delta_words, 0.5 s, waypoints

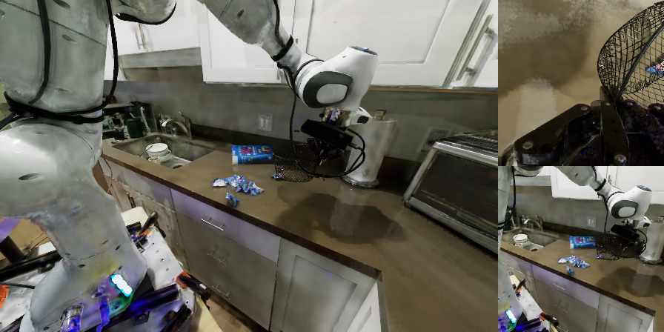R 260 262 567, -1 95 30, -74 -21 65, 4. Camera 448, 1 45 89, 100 -1 0

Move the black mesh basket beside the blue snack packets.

R right 35 down 45 near 25 tipnear 1 tipleft 1 close 4
